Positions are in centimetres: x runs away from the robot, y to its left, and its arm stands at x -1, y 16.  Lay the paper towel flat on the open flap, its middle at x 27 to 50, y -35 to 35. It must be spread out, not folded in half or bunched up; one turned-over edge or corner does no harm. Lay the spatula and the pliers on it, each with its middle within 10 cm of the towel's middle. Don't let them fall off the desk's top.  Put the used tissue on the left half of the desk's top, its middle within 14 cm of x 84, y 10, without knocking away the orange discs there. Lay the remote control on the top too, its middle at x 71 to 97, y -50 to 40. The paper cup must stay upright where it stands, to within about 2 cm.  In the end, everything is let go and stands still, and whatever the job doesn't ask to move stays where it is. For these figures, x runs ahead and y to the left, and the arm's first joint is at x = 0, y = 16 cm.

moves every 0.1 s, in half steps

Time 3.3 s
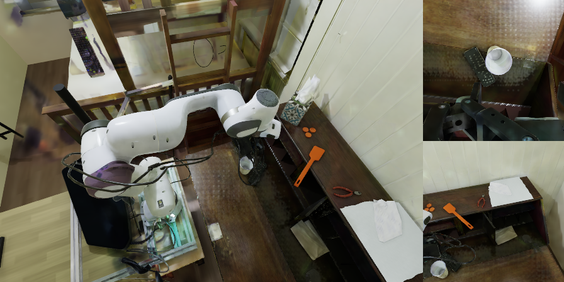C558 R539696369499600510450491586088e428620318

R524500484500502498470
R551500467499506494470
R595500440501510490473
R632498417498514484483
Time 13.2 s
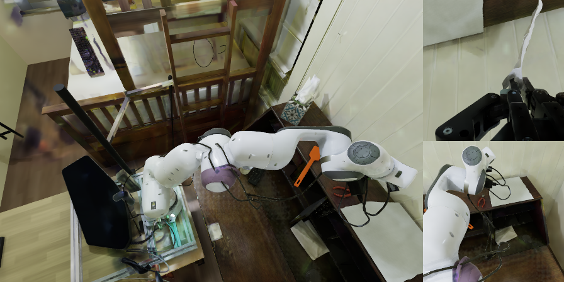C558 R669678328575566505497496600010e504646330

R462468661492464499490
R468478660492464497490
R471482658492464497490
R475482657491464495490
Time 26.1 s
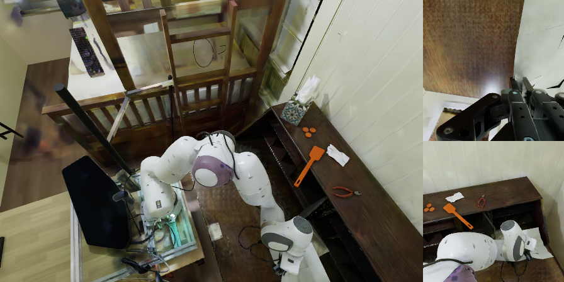C558 R575772245495589454594520528008e503645331

R336582506492502519491
R333574517492502519491
R332568525492502519491
R346556527493502515491
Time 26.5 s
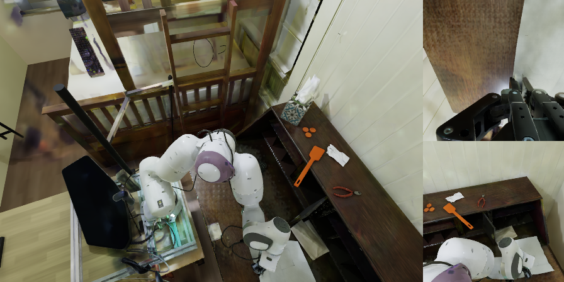C558 R554785246487587452592529526008e504647335

R360546528493502513491
R388532523495500511491
R411522517495500509491
R441508512496500504491
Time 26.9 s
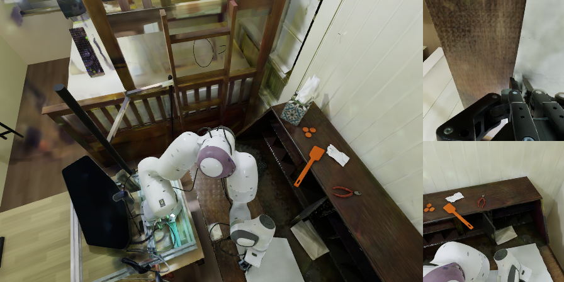C558 R540791249483585451591533525008e505648339

R461500508
R470496505
R474494505
R475496507
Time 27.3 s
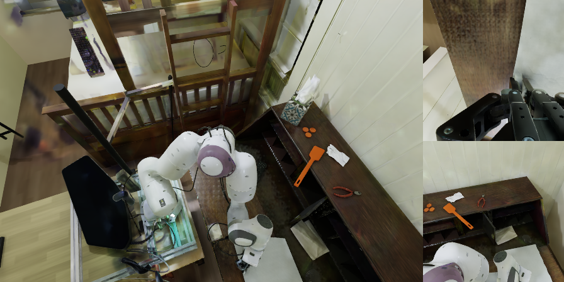C558 R538791249482585450591533524008e505649339

R479496508
R487498507
R493498507
R498498502
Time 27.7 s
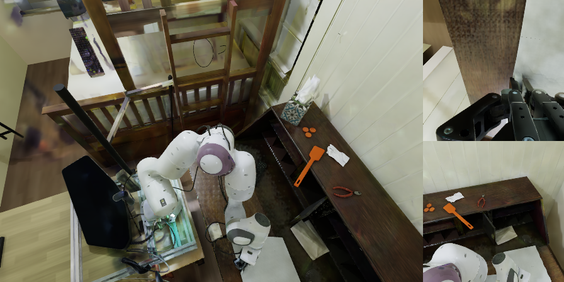C558 R535791249482584449591535524008e504648341

hold
hold
hold
hold
hold
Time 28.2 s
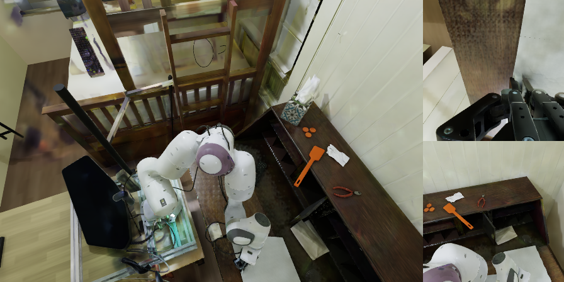C558 R536790250482584449591534524008e504648340

hold
hold
hold
hold
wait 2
